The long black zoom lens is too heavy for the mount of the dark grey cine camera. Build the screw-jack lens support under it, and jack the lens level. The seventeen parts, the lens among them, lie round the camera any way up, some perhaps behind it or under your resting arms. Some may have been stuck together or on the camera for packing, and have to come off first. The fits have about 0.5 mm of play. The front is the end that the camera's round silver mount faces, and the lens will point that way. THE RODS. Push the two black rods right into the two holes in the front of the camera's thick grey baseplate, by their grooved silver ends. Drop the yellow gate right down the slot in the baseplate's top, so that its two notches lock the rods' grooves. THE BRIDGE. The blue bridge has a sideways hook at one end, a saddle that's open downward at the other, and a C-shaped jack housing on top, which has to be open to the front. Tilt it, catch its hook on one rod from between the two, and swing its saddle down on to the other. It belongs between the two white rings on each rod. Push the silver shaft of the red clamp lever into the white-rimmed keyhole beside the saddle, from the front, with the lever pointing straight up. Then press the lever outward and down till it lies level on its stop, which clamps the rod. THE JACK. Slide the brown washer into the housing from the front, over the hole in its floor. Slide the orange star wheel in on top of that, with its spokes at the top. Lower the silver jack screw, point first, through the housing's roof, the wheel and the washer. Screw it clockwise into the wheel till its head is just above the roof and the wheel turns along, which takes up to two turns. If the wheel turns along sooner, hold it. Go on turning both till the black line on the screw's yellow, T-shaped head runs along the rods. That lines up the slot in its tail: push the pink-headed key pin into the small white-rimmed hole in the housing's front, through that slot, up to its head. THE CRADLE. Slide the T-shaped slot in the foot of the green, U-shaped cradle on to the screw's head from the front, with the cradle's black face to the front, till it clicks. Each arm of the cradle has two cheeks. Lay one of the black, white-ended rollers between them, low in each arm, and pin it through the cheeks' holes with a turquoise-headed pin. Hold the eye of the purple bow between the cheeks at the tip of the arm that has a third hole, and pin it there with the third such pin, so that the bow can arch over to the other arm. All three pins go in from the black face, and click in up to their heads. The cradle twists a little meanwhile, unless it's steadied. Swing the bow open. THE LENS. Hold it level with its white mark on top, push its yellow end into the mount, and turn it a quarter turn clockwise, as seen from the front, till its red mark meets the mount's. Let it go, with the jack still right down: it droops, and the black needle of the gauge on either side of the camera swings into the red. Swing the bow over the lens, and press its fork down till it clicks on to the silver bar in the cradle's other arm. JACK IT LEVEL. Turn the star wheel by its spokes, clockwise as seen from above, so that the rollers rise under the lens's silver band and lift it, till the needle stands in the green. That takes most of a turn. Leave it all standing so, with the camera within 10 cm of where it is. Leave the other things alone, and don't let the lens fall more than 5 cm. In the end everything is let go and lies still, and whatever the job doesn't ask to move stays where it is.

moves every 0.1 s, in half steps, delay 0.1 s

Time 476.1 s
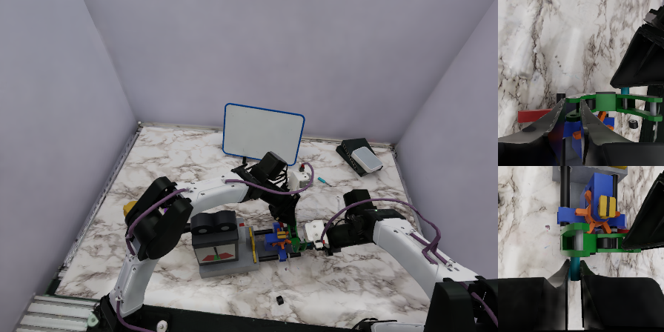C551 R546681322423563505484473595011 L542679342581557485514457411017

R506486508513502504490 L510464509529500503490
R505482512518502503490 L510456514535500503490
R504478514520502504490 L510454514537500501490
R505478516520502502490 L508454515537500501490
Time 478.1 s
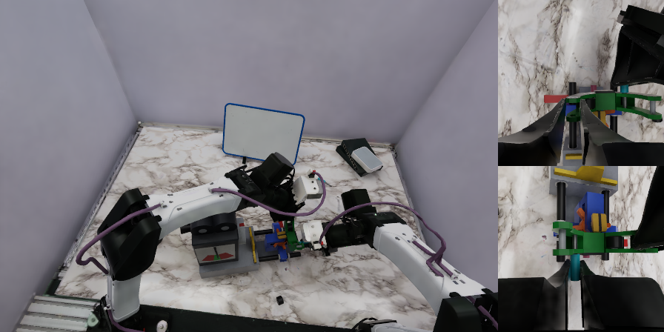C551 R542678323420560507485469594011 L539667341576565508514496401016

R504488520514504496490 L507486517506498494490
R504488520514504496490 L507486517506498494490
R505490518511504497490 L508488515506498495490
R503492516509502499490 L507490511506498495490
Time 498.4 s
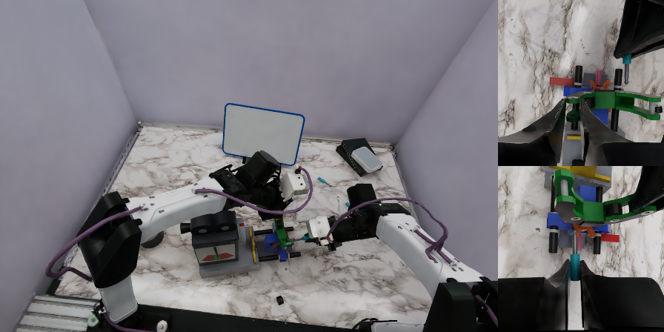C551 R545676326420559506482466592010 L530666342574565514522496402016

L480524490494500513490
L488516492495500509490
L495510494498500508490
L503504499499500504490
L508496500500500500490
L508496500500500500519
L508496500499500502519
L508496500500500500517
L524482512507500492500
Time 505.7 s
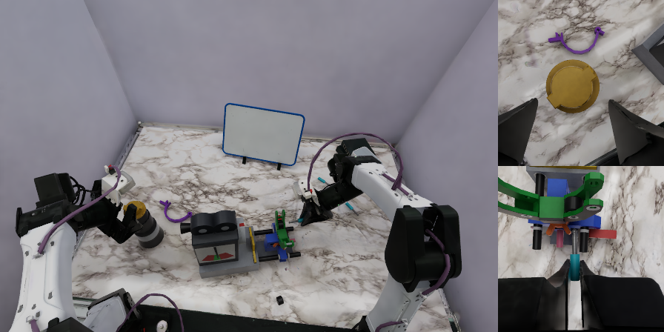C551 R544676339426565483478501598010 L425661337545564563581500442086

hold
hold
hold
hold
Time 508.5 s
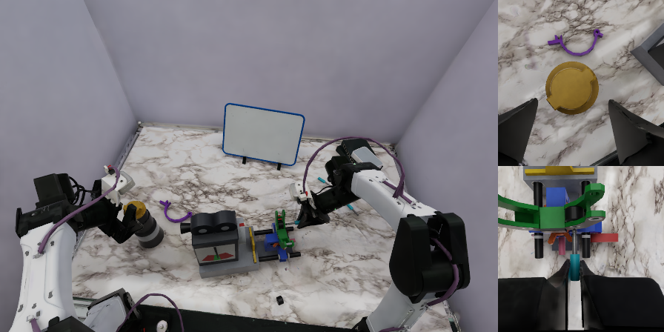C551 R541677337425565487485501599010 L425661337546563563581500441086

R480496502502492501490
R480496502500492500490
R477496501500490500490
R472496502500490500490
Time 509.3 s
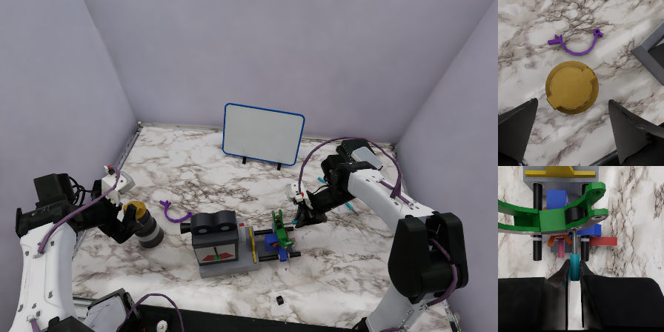C551 R540677338427567487482500598010 L425661337546563563581500441086

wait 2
R497498501500496500490
R499496502498494499490
R501496504499492497490
R502494507497490497490
R503494509495490496490
R503496509495488496490
R505500506495490494490
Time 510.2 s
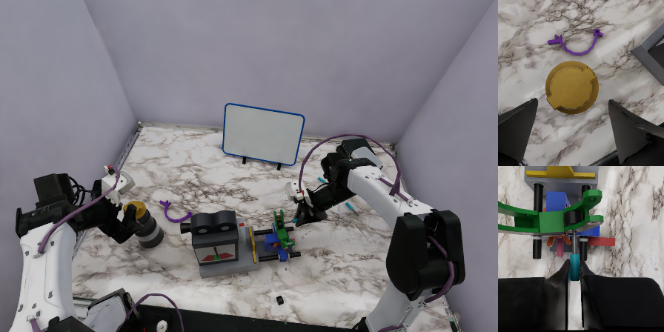C551 R539675338427567484479501598010 L425661337546563563581500441086

R505500504497492495490
R505500504499496496490
R505502504
R505502504
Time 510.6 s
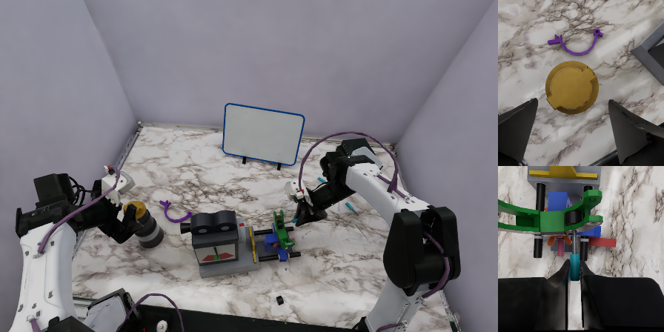C551 R539675338428567482477501597010 L425661337546563563581500441086

R505502504
R505502504
R503502503
R503504503
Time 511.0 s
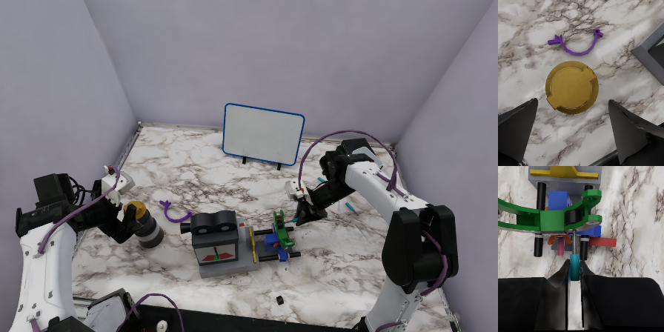C551 R540675339428567481476502597010 L425661337546563563581500441086

R502504501
R502504501
R502504501
R502504501
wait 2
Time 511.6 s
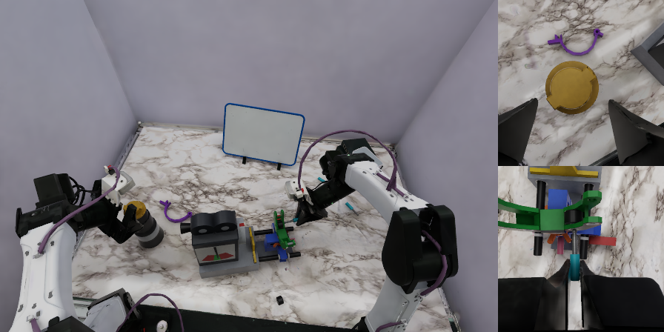C551 R540675339429568481476502597010 L425661337546563563581500441086

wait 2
R500504500
R500504500499500502490
R500506500
R501506498499500504490
R501506498
R501504496
R501504496
R499504496
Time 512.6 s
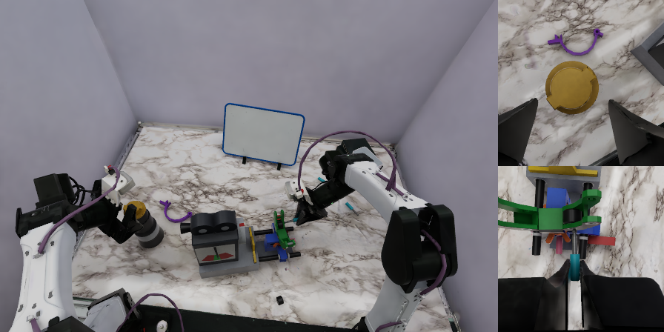C551 R540676339429568481476501597010 L425661337546563563581500441086

R499502496
hold
R496498499
R496496499
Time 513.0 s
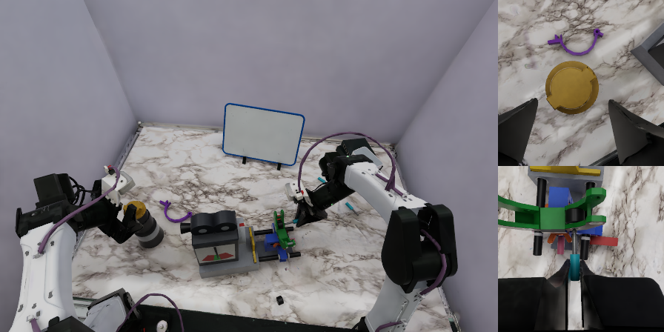C551 R540676338429568481475502597010 L425661337546563563581500441086

R496498499
hold
hold
hold
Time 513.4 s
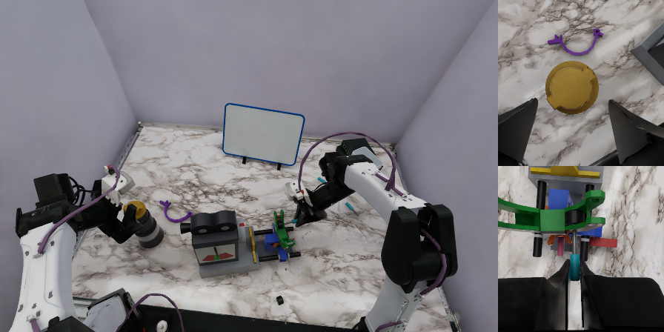C551 R539676338428567481475502597010 L425661337546563563581500441086

hold
R498498499
R494498498
R492498498
R490498499500502500490
R486498498
R482498497
R482498497
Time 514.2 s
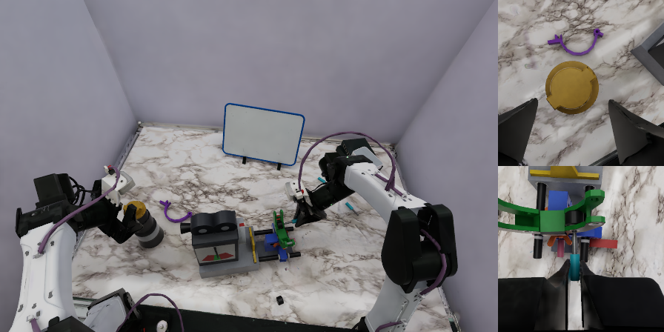C551 R539676338427566481477503597010 L425661337546563563581500441086

R478496495
R473494494
R475492494
R473492494
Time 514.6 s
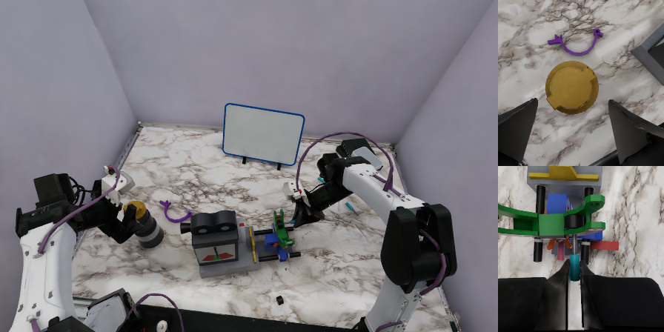C551 R536677338427566480477503597010 L425661337546563563581500441086

R480490496
R485490495
R481490494
R477490493
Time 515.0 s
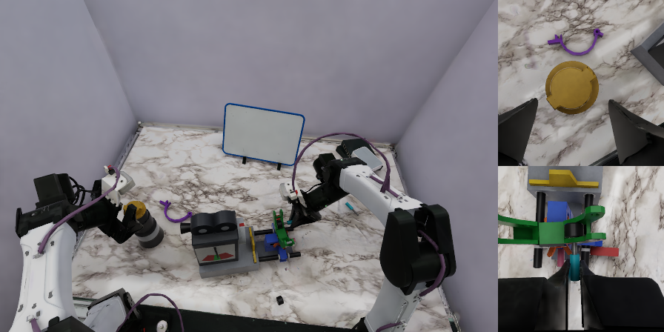C551 R535677338427566481478504597010 L425661337546563563581500441086

R477490493
R477490493
R477490493
R500500500500500500491
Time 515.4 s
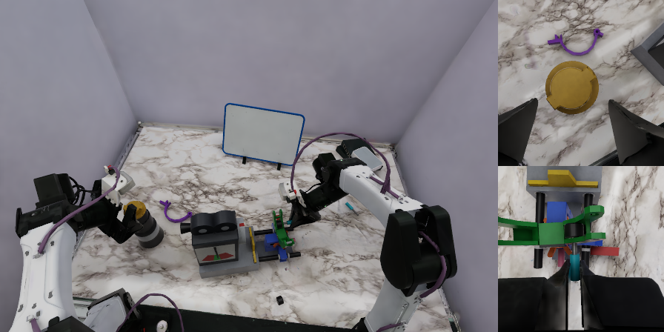C551 R535677337428566481479505598010 L425661337546563563581500441086

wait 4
R492496500501498503491
R487492496501498504491
R483490495500498506491
R477486493498498508491
R471486491497498510491
R466484489497498510491
R460484487498496512491
R457484484498496512491
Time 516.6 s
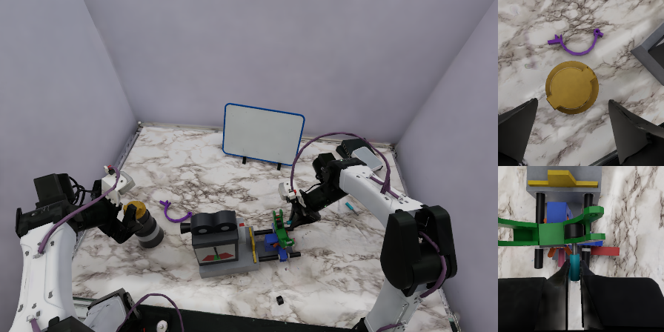C551 R535677337428566481480505598010 L425661337546563563581500441086

R453482483498494512491
R449482482498494514491
R449482482498494514491
R451482483498494514491
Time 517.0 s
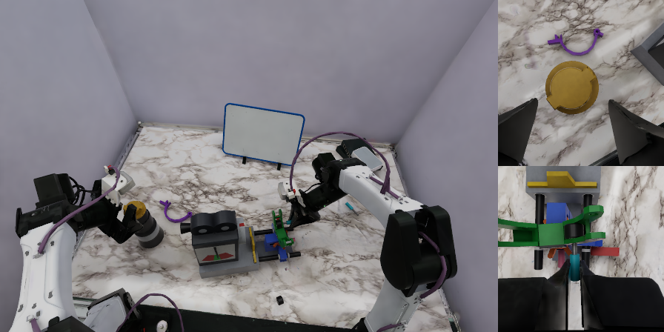C551 R535677337428566482481506598010 L425661337546563563581500441086

R457484484500494513491
R461488486501494509491
R466490487502494507491
R472492489501494504491
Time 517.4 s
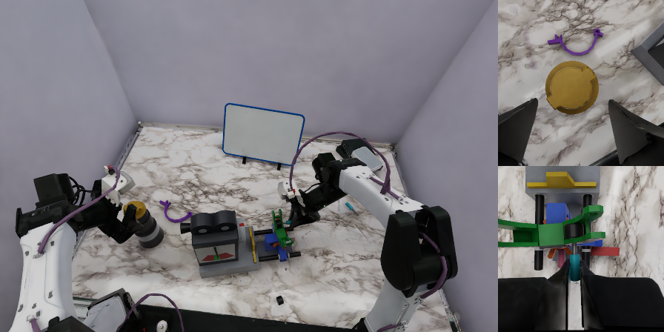C551 R535677337427566482481506598010 L425661337546563563581500441086

R477494493501494503491
R477494493501494503491
R477494493501494503491
R477494493501494503491
R477494493501494503491
R477494493501494503491
R477494493
R477494493
R477494493
R477494493
R481494494
R485494495502496501491
R489494496
R492496498503496499491
R496496501
R499496502503496497491
R499496502
R499496504
R499496504
R499496504
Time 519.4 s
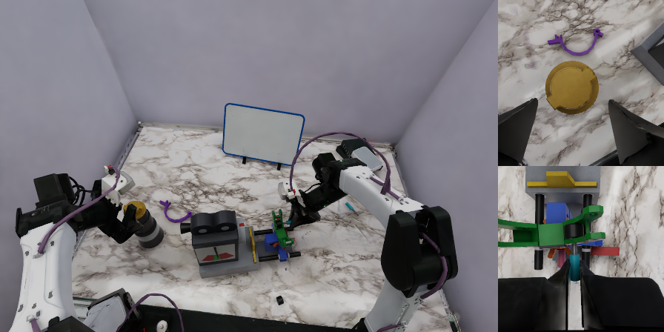C551 R535677337428567482481505598010 L425661337546563563581500441086

R499496504
R499496504
R499496504
R499496504
R499494504
R499494504
R499494504503494497491
R501492504503494497491
R501492504501494496491
R501492504501494496491
R500492506
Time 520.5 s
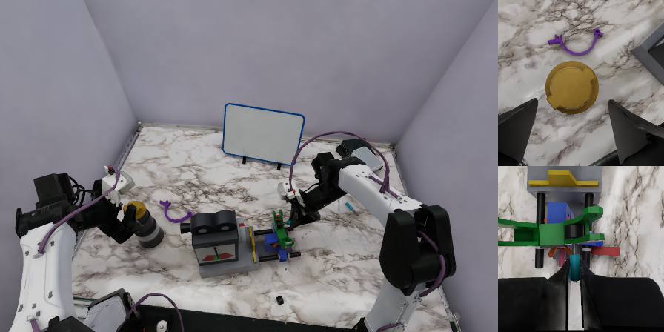C551 R535677337429567480478506597010 L425661337546563563581500441086

R500492506
R500492506
R500494506
R500494506
